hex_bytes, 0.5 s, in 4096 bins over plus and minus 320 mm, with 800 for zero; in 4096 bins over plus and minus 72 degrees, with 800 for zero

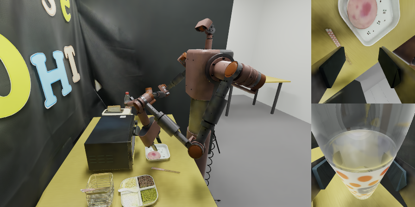R -264 499 1350, -75 38 54, 58 1 81, 58. L 10 522 730, 33 92 21, 43 -35 83, 48. Camera 652, 0 34 94, 100 0 0

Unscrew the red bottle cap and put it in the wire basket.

88A8266468877FF7D54CD80080080080080080062F
